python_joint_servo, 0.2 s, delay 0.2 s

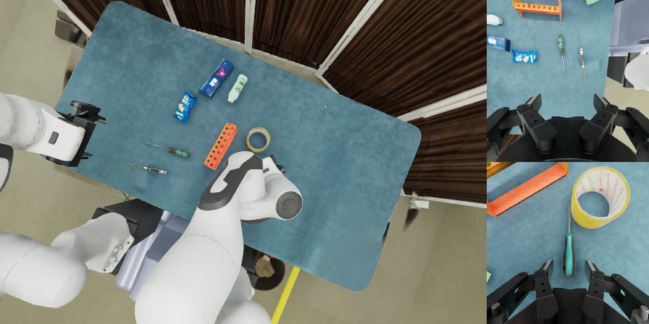R joints 68 21 -54 -149 80 156 -155, 429 -193 45, 17 18 -97, 78 -63 2, 52. L joints 1 -41 0 -153 0 113 46, 337 253 324, 3 1 -100, -100 1 -3, 85. Camera 399 -120 888, 5 1 -100, 39 -92 1
right.servo_j([1.184, 0.362, -0.934, -2.602, 1.401, 2.726, -2.697])
right.gripper.move(0.052)
left.servo_j([0.012, -0.724, -0.005, -2.662, 0.003, 1.973, 0.801])
left.gripper.move(0.085)

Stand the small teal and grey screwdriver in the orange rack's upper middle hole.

right.servo_j([1.088, 0.423, -0.843, -2.558, 1.466, 2.685, -2.748])
